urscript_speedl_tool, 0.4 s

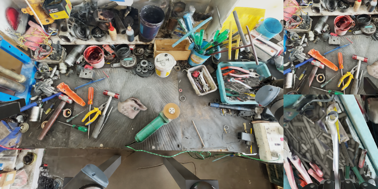R 590 701 233, -12 95 27, -49 18 -85, 10. L -371 367 88, 2 87 49, 100 -1 -2, 88. Camera 795, -1 96 28, 100 1 0

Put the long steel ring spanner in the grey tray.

speedl(in_tool([-0.003, 0.001, 0.001, 0.00, 0.00, 0.01]), a=5) # right
rq_move(255) # right
speedl(in_tool([0.000, 0.000, 0.000, 0.00, 0.00, 0.00]), a=5) # left
rq_move(0) # left
